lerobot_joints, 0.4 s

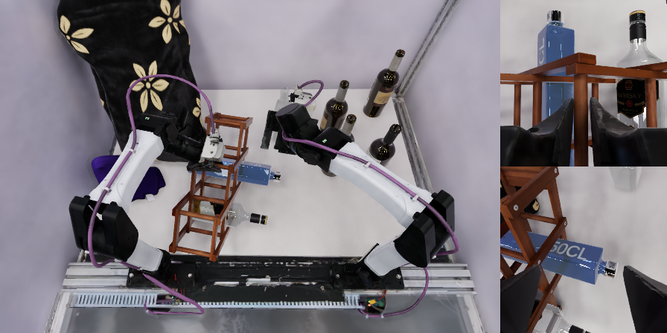R joints 42 88 82 -37 20 41, 333 -47 249, 74 22 -64, 1 -95 -31, 84. L joints -14 87 79 -70 53 87, 262 123 224, -6 -80 -59, -97 20 -17, 12. Camera -160 12 968, 49 3 -87, 1 -100 -3
{"right_j1.pos": 41.9, "right_j2.pos": 88.2, "right_j3.pos": 82.1, "right_j4.pos": -36.6, "right_j5.pos": 20.3, "right_j6.pos": 41.1, "right_grip.pos": 99, "left_j1.pos": -13.8, "left_j2.pos": 86.7, "left_j3.pos": 79.1, "left_j4.pos": -69.8, "left_j5.pos": 52.7, "left_j6.pos": 86.7, "left_grip.pos": 15}

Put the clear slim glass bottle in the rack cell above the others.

{"right_j1.pos": 35.5, "right_j2.pos": 100.6, "right_j3.pos": 101.2, "right_j4.pos": -45.9, "right_j5.pos": 16.0, "right_j6.pos": 27.8, "right_grip.pos": 100, "left_j1.pos": -13.8, "left_j2.pos": 86.7, "left_j3.pos": 79.1, "left_j4.pos": -69.8, "left_j5.pos": 52.7, "left_j6.pos": 86.7, "left_grip.pos": 0}
